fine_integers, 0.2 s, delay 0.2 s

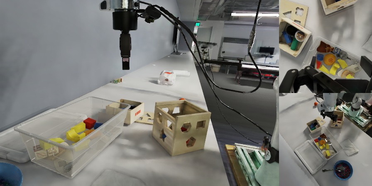R 554 64 272, -5 -7 -100, -34 94 -5, 88. Camera 365 607 357, 23 -93 -29, -96 -26 8
55418,6383,27173,5276,-30304,968,8754

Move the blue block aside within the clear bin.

60366,10403,26491,5563,-30672,354,8755
